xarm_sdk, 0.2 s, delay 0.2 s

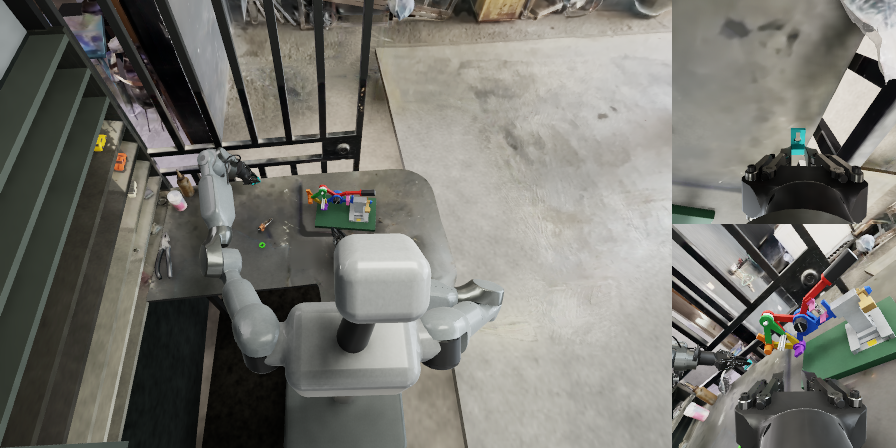R 439 28 133, 86 39 -34, 8 -74 -66, 26. L 730 345 49, 35 -33 -88, 88 45 18, 20. Camera -184 39 1283, 49 -1 -87, -2 -100 0
right.set_servo_cartesian([439.2, 28.5, 133.0, -116.9, -41.9, -46.6])
right.set_gripper_position(248)
left.set_servo_cartesian([730.2, 345.3, 49.0, 168.2, 26.4, 111.8])
left.set_gripper_position(187)

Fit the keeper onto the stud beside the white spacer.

right.set_servo_cartesian([439.2, 28.5, 132.9, -116.8, -41.8, -46.6])
right.set_gripper_position(255)
left.set_servo_cartesian([724.4, 335.5, 73.1, 152.8, 15.3, 92.4])
left.set_gripper_position(0)
